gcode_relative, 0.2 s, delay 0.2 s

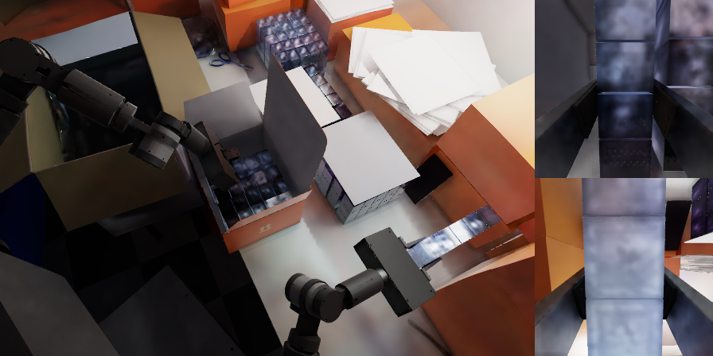R 663 -328 208, 88 -28 -38, 30 95 0, 43. L 515 165 129, 32 -11 -94, -34 -94 -1, 43. Camera 266 -227 958, 33 33 -89, 71 -70 0

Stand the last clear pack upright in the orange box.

T1 G91 G1 X-27.0 Y34.6 Z2.7 A0.3 B-0.6 C12.9 S0.0
T2 G91 G1 X1.6 Y-0.4 Z1.0 A-0.1 B-0.3 C0.0 S58.1
